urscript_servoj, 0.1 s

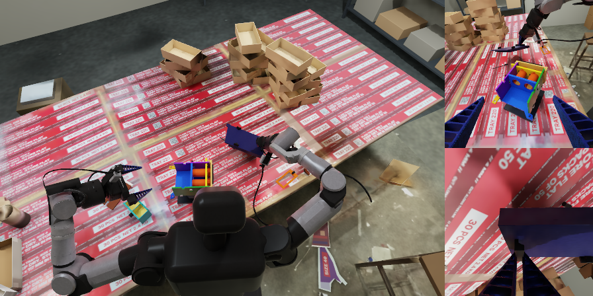R joints -92 -82 78 -96 92 -52 -26, 544 -264 100, 48 17 -86, 27 91 33, 10. L joints 17 73 69 -117 142 80 130, 273 258 328, 45 -83 -34, -89 -44 -11, 101. Camera -200 -37 1220, 55 -1 -83, -6 -100 -3
servoj([-1.6030, -1.4246, 1.3686, -1.6738, 1.6051, -0.9097, -0.4586]) # right
rq_move(230) # right
servoj([0.2907, 1.2739, 1.2008, -2.0377, 2.4799, 1.3907, 2.2751]) # left
rq_move(6) # left

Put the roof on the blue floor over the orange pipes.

servoj([-1.6307, -1.4251, 1.3345, -1.6943, 1.5055, -0.9550, -0.4073]) # right
rq_move(255) # right
servoj([0.2936, 1.2137, 1.1912, -2.0703, 2.4222, 1.3129, 2.2868]) # left
rq_move(3) # left
